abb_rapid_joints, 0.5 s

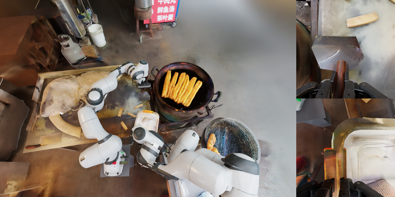R joints 49 -48 32 -176 23 128 -22, 93 -11 307, 8 -6 -99, 98 -19 9, 11. L joints -153 -79 103 -84 73 94 119, 615 9 203, -15 6 -99, -12 99 8, 20. Camera -80 -31 1335, 46 -1 -89, -3 -100 0
T_ROB_R: MoveAbsJ [49.3,-47.7,32.1,-176.0,22.8,127.9,-22.2], vmax, fine, tool0;
T_ROB_R: g_MoveTo 11.4;
T_ROB_L: MoveAbsJ [-152.8,-79.1,103.1,-83.8,72.9,93.8,119.0], vmax, fine, tool0;
T_ROB_L: g_MoveTo 20.0;

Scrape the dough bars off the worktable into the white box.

T_ROB_R: MoveAbsJ [50.3,-52.1,46.8,-176.0,36.1,128.5,-31.2], vmax, fine, tool0;
T_ROB_R: g_MoveTo 0.0;
T_ROB_L: MoveAbsJ [-152.8,-79.1,103.1,-83.8,73.0,93.8,118.9], vmax, fine, tool0;
T_ROB_L: g_MoveTo 0.3;
